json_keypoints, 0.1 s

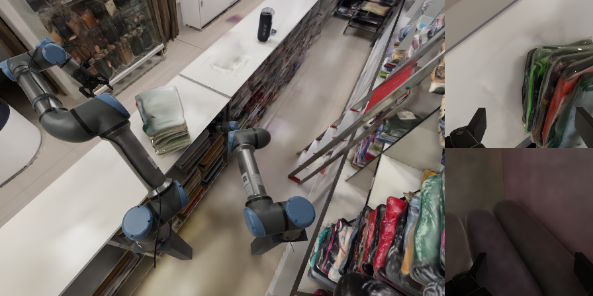R 774 127 67, 27 87 -40, -25 -34 -91, 88. L 672 566 544, -11 -49 -86, 38 -82 42, 88. Camera -197 1 1326, 53 -3 -85, -7 -100 0
{"right": {"points": [741.1, 21.7, 115.6, 787.7, 144.6, 116.2, 760.2, 108.4, 18.6]}, "left": {"points": [685.5, 625.8, 647.5, 692.7, 522.2, 566.8, 651.7, 610.6, 521.4]}}

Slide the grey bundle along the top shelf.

{"right": {"points": [733.3, 27.0, 114.2, 779.7, 150.1, 114.7, 752.1, 113.8, 17.2]}, "left": {"points": [685.5, 625.8, 647.5, 692.6, 522.2, 566.8, 651.5, 610.5, 521.4]}}
